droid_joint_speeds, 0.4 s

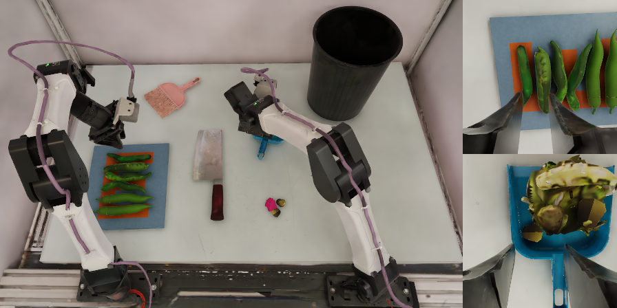R joints 37 131 105 -37 32 45, 458 -48 55, 62 -19 -76, -28 -96 2, 50. L joints 13 114 102 -89 33 106, 352 323 149, -1 -57 -82, -100 0 1, 26. Camera -174 6 968, 51 3 -86, 2 -100 -2

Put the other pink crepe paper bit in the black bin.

[0.04, -0.35, -0.38, 0.06, -0.18, -0.34, 0.40, 0.00, 0.00, 0.00, 0.00, 0.00, 0.00, 0.69]
